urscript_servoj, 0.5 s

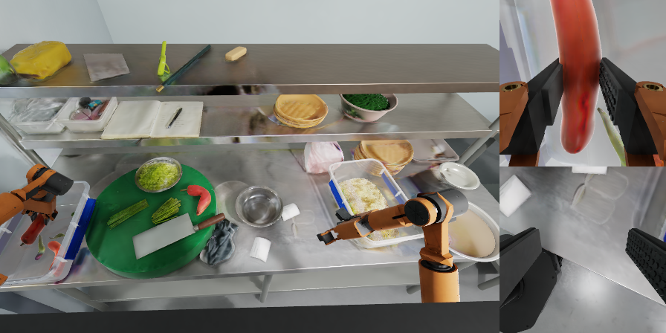R joints 114 -76 -93 -114 27 114 -12, 387 -269 178, 34 18 -92, 46 -89 0, 72. L joints -117 -61 124 -54 -10 75 -15, 521 751 38, 2 50 -86, -1 -86 -50, 29. Torso joints 54. Base. Camera 58 1 853, 66 -4 -75, -3 -100 2
servoj([1.9855, -1.3289, -1.6211, -1.9974, 0.4675, 1.9981, -0.2033]) # right
rq_move(1) # right
servoj([-2.0458, -1.0590, 2.1612, -0.9498, -0.1688, 1.3150, -0.2662]) # left
rq_move(153) # left
set_torso([0.054])
set_base([0.000, 0.000, 0.0000])

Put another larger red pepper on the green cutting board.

servoj([-2.0431, -0.9970, 2.1443, -1.2246, -0.2154, 1.5547, -0.2594]) # left
rq_move(174) # left
set_base([0.000, 0.000, 0.0001])
